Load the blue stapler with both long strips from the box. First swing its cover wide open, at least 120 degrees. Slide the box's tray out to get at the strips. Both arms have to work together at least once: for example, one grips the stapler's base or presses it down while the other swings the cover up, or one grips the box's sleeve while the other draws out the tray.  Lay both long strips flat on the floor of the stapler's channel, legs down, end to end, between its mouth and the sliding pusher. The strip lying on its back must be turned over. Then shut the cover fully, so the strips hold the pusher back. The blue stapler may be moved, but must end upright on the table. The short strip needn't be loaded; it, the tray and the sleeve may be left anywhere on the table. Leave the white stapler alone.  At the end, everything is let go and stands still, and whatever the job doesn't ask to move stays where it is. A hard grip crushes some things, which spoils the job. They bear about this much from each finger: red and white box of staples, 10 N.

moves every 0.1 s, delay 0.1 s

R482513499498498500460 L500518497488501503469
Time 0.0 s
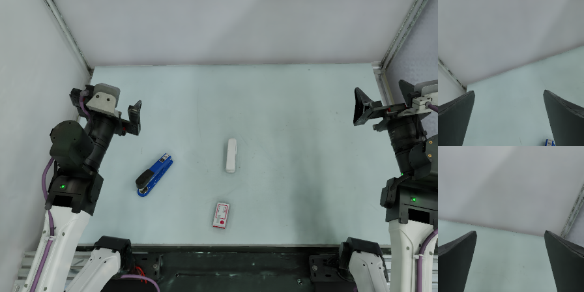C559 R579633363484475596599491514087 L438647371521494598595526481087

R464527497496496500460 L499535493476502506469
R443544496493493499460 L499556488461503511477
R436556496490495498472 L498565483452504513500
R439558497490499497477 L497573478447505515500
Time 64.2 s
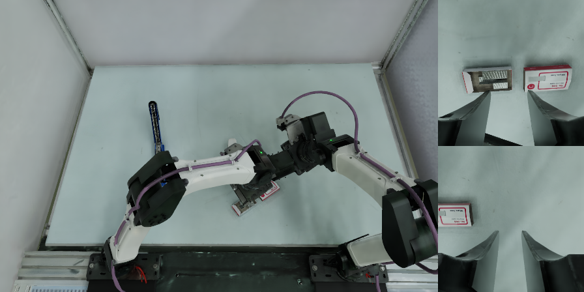C559 R550723363471586543582499558029 L516730342486594532582493557046

L488504495497500506500
L492501497499500503500
L496500499
hold
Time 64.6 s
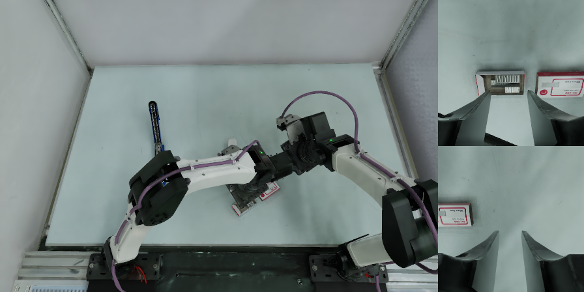C559 R550723363471586543582499558029 L512731340480594529582500557046

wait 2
L497503501500500500491
L495505502500499500491
L495507503
L498508504501499498506
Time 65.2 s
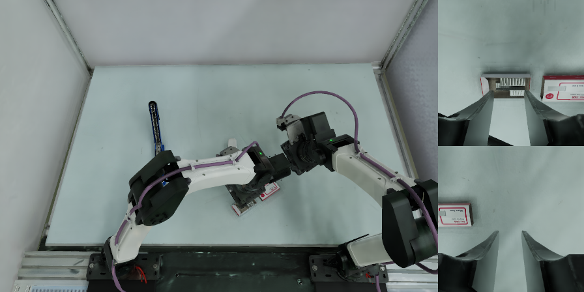C559 R550723363471586543582499558029 L510733340478593528581502558038

L502507504502500497506
L506506504502500496505
L508502504502500496500
L508500504502500496500
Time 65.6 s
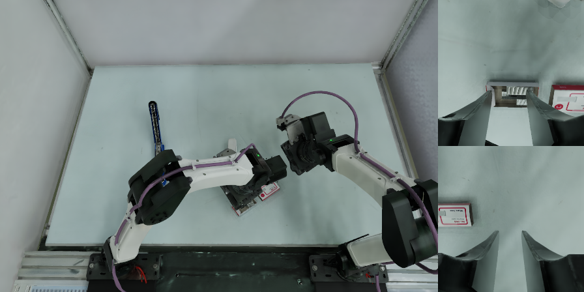C559 R550723363471586543582499558029 L508736340476593527581504559043

L506499504502500497500
L506499503502500497500
L505499503
L505499503
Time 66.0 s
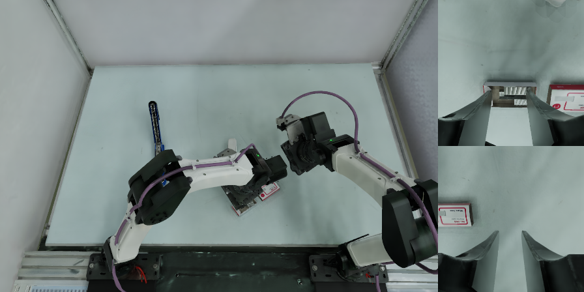C559 R550723363471586543582499558029 L509736340477593527581502559043

L504498502
L503498502
L502498501
L501498501
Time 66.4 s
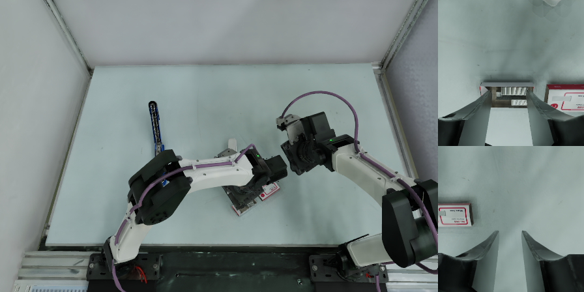C559 R550723363471586543582499558029 L509736341479594528581501559043

L501497501
L500497500
L500497500
L500498500
L500498500
L500498500
L500498500
L500498500
L500498500
hold
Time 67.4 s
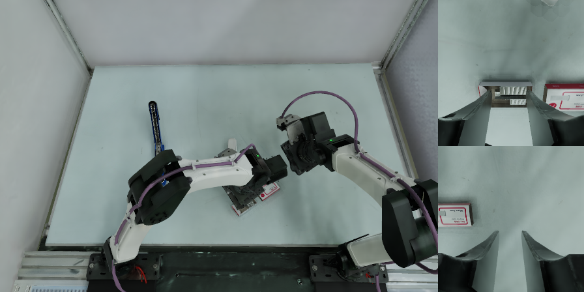C559 R550723363471586543582499558029 L510736341479594528581500559043

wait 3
L501501501
L503501501
L503501501
L503501501
L503501501
L504501502
L504501502
L503501502
L503501501
L504501501
L504501501
L503501502
L501502501
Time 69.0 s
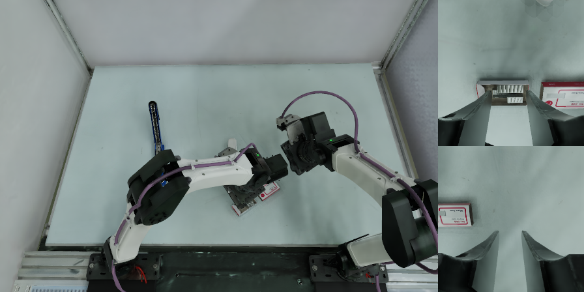C559 R550723363471586543582499558029 L511735341481594529581498559043

L499504500
L498504499
L498503499
hold
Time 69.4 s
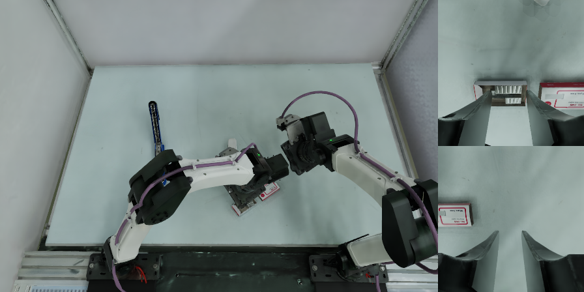C559 R550723363471586543582499558029 L511736342480594529581499559043

hold
hold
L499500499
hold
L498500499
L498500499
L498500499
L498500498
L498500499
L498500499
L498500499
L498500499
L498500499
L498500499
L498500499
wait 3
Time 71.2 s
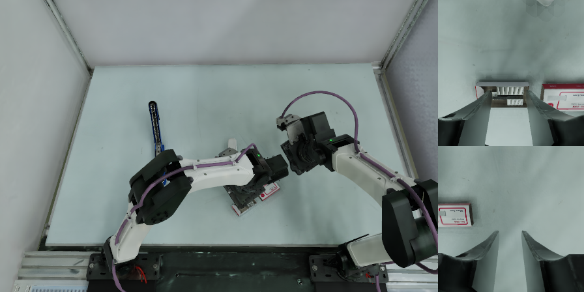C559 R550723363471586543582499558029 L510736341479594529581500559043

L501498500
L501498500
L501498500
hold
L501498500
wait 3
L501498501
L501498501
L501498501
L501498500
hold
L501501500500500500500
L500503499499500501500
L499506499
L499508498499501502500
L499509499
L499510498499501503500
L499510499499500503500
L499510499
L499509499
L499509499
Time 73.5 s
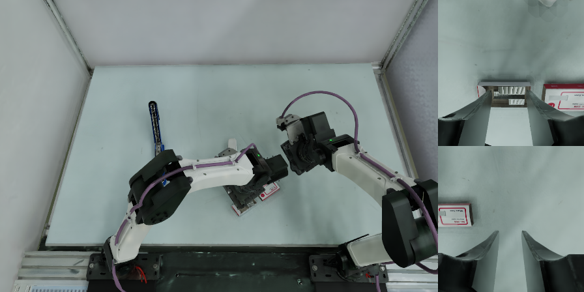C559 R550723363471586543582499558029 L510736341479594528581500559043

L500509499
L500510499
L500508500
L502504500
L502503500
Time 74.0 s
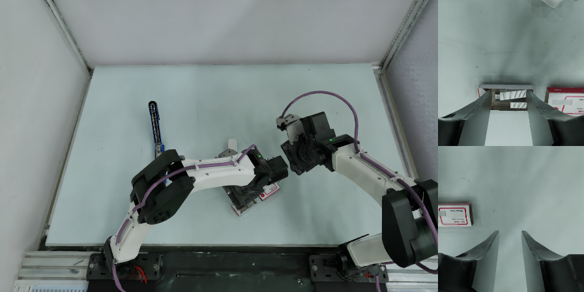C559 R550723363471586543582499558029 L509737341477593528581502559043

L501503500
L501503499
L500503499
L500503499
L501501499
L501500499499501499500
L502499499
L502498499
L502498498
L502498499
L502498499
L502498499
L502498499
L502498499
L502498499
L502498499
L502499499
L502499499
L502499499
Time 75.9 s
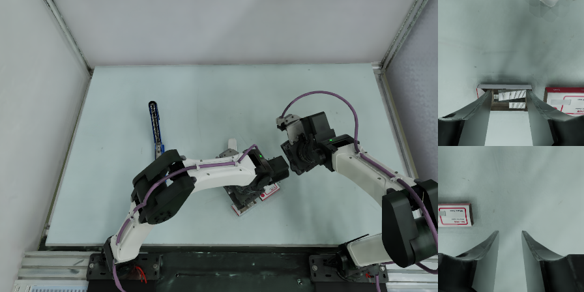C559 R550723363471586543582499558029 L510738341477593528581502559043

L501499499
hold
hold
hold
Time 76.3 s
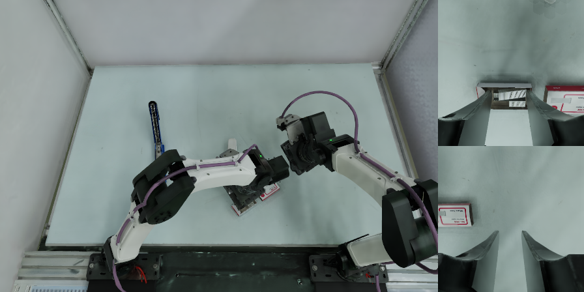C559 R550723363471586543582499558029 L510737341478594527581502558043

L500498501
L500497501
L500497501
L500496501
L500496501
L500496501
L500496501
L500497501
L499497501
L499497501
L499498500
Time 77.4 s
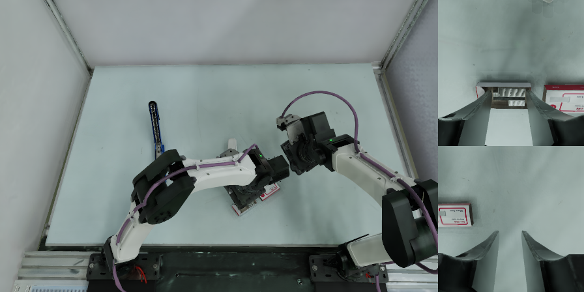C559 R550723363471586543582499558029 L510737341478594527581502558043

L499497500
L499498500
L499498501
L499498501
L500498501
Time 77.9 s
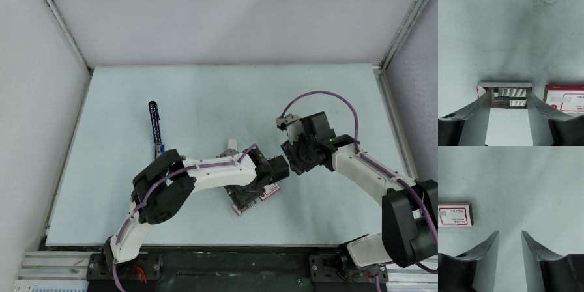C559 R550723363471586543582499558029 L510737341478594527581503558043

L500498501
L500498501
L500498501
L500498501
L500498501
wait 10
L500502500
L500504500
L500505500
L500507500
L500508499
L500509499
L500509499
L499509499
L499509499
L499509499
L499508499
L498508498
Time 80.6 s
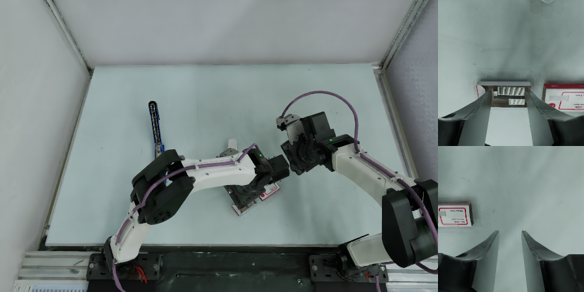C559 R550723363471586543582499558029 L511737341478594528581502558043

L497508498
L497508498
L498506498
L499505498
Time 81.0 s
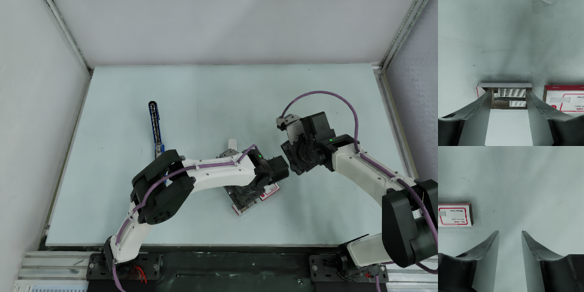C559 R550723363471586543582499558029 L510737341478594528581501558043

L498504498
L498504498
L498504499
L499502499
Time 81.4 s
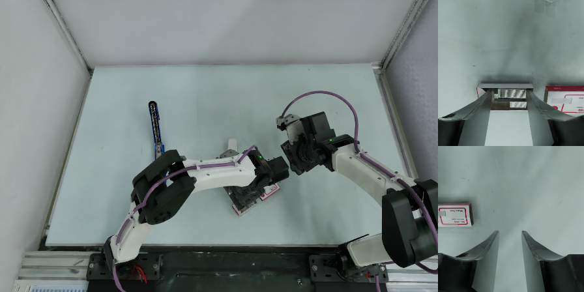C559 R550723363471586543582499558029 L510738341478594528581502558043

hold
hold
hold
hold
L501499500500500500490
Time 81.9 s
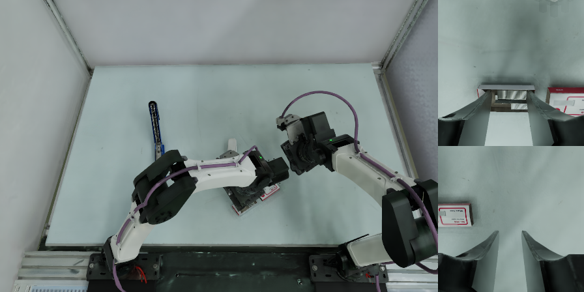C559 R550723363471586543582499558029 L510739340477593527581503558043

L501500500500500500490
L501500500500500500488
L501500500500500500495
L501500500500500500495
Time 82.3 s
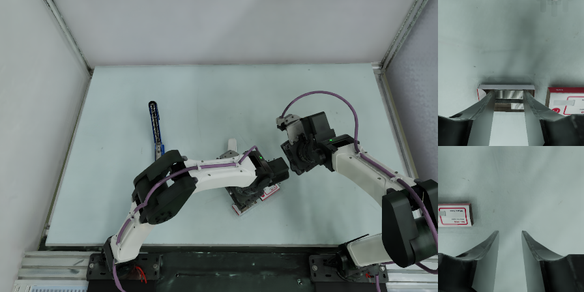C559 R550723363471586543582499558029 L510739340477593527581503558034

hold
L501500500500500500506
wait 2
L501496500
L501493500
L501488500
L501483500
L500478500
L500476500
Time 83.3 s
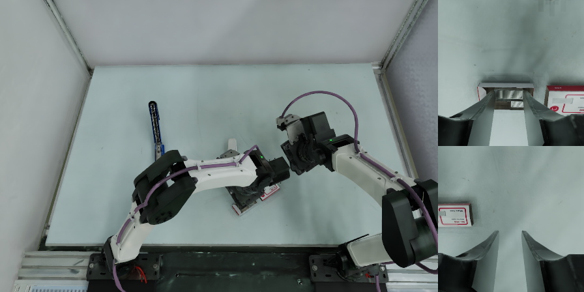C559 R550723363471586543582499558029 L510738340477593527581503558034

L499475500
L499474500
L494465502500506498500
L488455505500512497500
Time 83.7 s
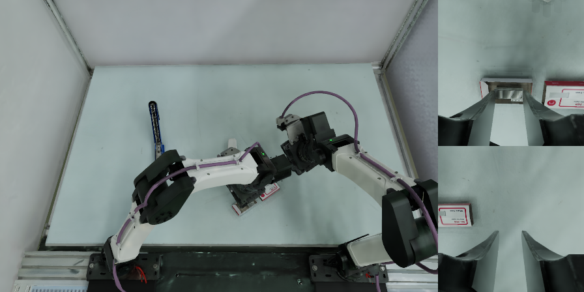C559 R550723363471586543582499558029 L510735340476593527581505558034

L475454511500527496500
L463457515499540495500
L449471520498550496500
L449483524498556496500
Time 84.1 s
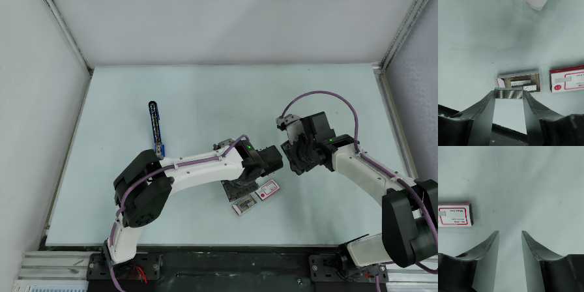C559 R550723363471586543582499558029 L503725341483594530592504539034

L456490524498561494500
L462491523498564493500
L464490522499566492500
L465489523499567491500
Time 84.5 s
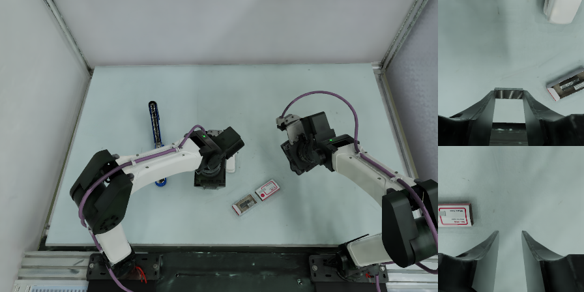C559 R550723363471586543582499558029 L484724347498596528600504492034

R486502490 L463490521500568491500
R472503480 L463491520500568491500
R454505467499500501500 L461492519500569490500
R444507457 L460491517499570490500
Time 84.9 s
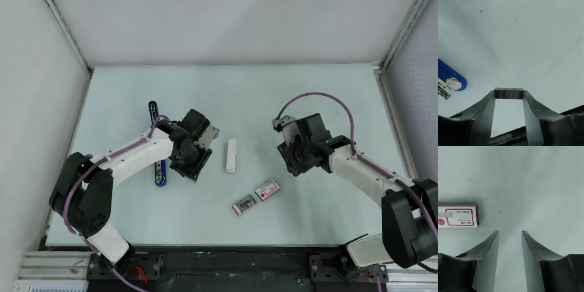C559 R545723360471586542581499559029 L469722354515597519581499442034

R445508456500504502500 L458493514498566491500
R447509459501506502500 L460494515498563491500
R456511466501508502500 L462500517499550491500
R463515472501509501500 L463506515499538491500
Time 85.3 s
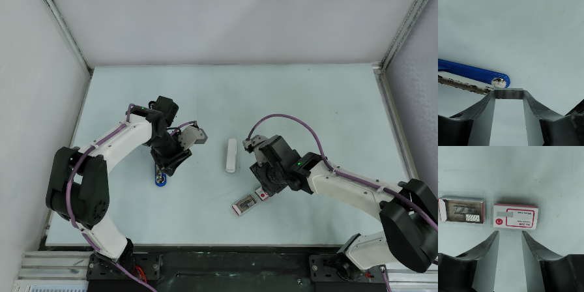C559 R525725346467586538577501564029 L453723360524597503541492409034

R475518481501509500500 L470507511500526492500
R482516487501508499500 L477505511502517492500
R491510494502507500500 L491500509503512492500
R497506499502506500500 L500496507503508492500
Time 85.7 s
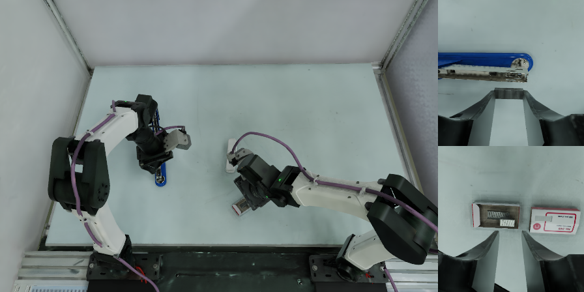C559 R516729339468587539579502561029 L441727364525597495520489403034

R501503501502504500500 L506494505503506492500
R502503501502503500500 L507493504502504492500
R503503500 L507493504502502493500
R503503499 L507493504502502493500
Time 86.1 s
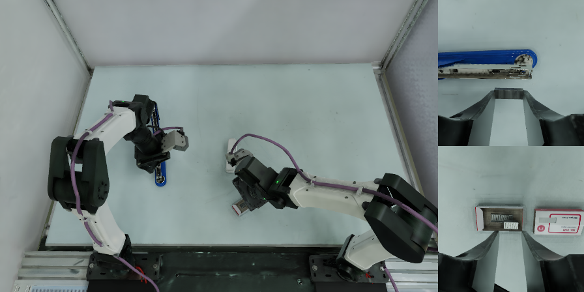C559 R515729339468586540581502559029 L440727364526596494516490402034

R503504499 L506494503502501494500
R503503498 L505495502501501495500
L503496500501500497500
L502496500
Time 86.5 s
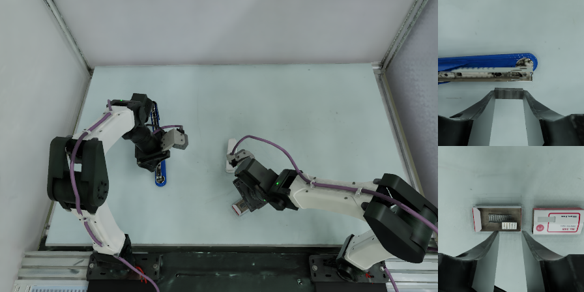C559 R516730339470586542582501558029 L442726365531595495514490401034

L500497500
L499498500
L499498500
L499498500
L499498500
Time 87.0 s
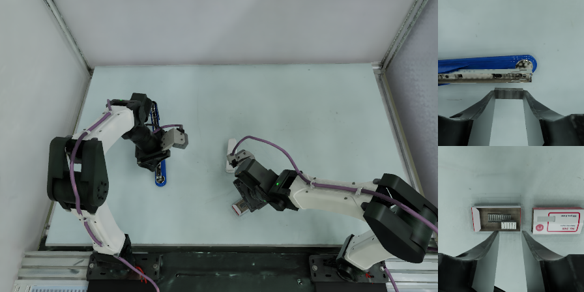C559 R516730339470586542582501558029 L442726365532595495514490401034

hold
hold
hold
hold
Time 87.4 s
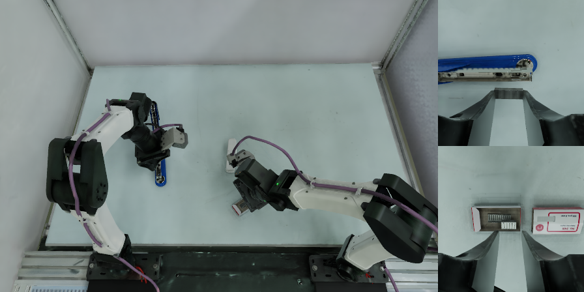C559 R516730339470586542582501558029 L442725365532595496514491401034

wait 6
R498502500
R496505499
R495509500
R495513500
R497515501
R499516501
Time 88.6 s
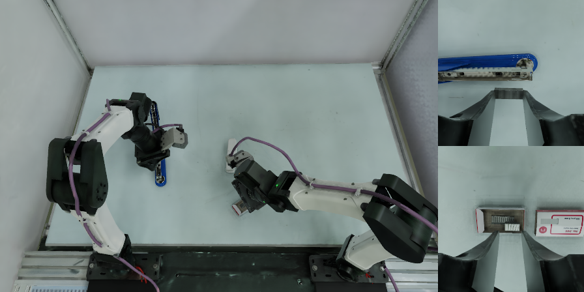C559 R514731339468585542581501559029 L442725365532595496514491401034

R500512501
R500509501
R500507501
R500507501
